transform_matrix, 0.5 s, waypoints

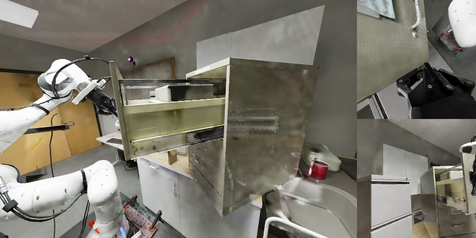R 161 74 543, 43 -44 -79, -54 58 -62, 4. Camera -173 -558 651, 81 54 -23, 55 -84 -5
matrix: -0.727 -0.536 0.429 0.161 -0.686 0.576 -0.444 0.074 -0.009 -0.617 -0.787 0.543; gripper: 0.004

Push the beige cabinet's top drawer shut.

matrix: -0.695 -0.569 0.441 0.147 -0.719 0.540 -0.437 0.019 0.010 -0.620 -0.784 0.560; gripper: 0.000
